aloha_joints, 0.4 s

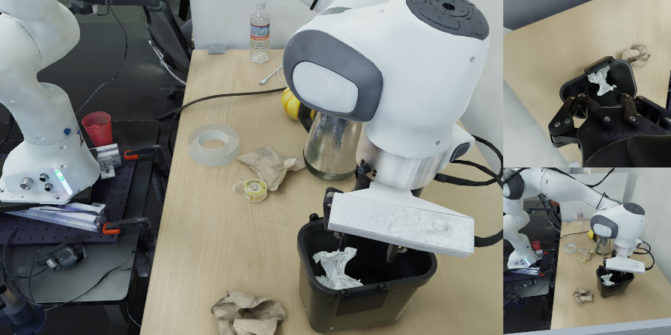R joints -35 28 -7 -87 6 115 -110, 525 -452 176, 0 0 -100, -90 43 0, 62. Camera 311 -756 656, 12 71 -69, 99 -16 0
[-0.619, 0.493, -0.124, -1.523, 0.112, 2.010, -1.925, 0.71]

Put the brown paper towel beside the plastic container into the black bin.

[-0.596, 0.389, -0.117, -1.597, 0.106, 1.976, -1.885, 0.71]
